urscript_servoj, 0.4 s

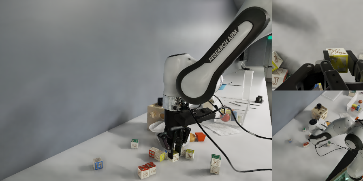R joints -4 7 14 -137 -6 144 25, 489 90 74, -1 -2 -100, 17 99 -2, 30. Camera 141 588 413, 73 -65 -19, -66 -75 2
servoj([-0.0638, 0.1239, 0.2473, -2.3892, -0.0969, 2.5085, 0.4426])
rq_move(167)

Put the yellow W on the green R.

servoj([-0.1405, -0.2169, 0.1335, -2.6548, 0.0367, 2.4578, -0.3856])
rq_move(255)
